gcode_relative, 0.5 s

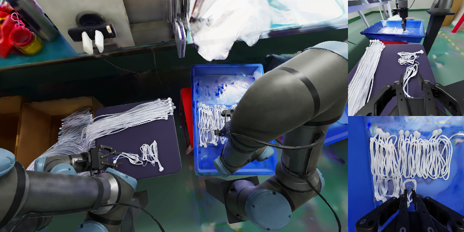R 294 -292 -227, 1 0 -100, -16 -99 0, 16. L 252 242 -147, 2 -74 -67, -100 -3 1, 45. Camera 166 -4 752, 27 -4 -96, -16 -99 0

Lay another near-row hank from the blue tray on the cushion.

T1 G91 G1 X-0.8 Y-0.4 Z27.6 A0.0 B0.0 C0.0 S0.0
T2 G91 G1 X0.0 Y0.0 Z0.0 A0.0 B0.0 C0.0 S45.0
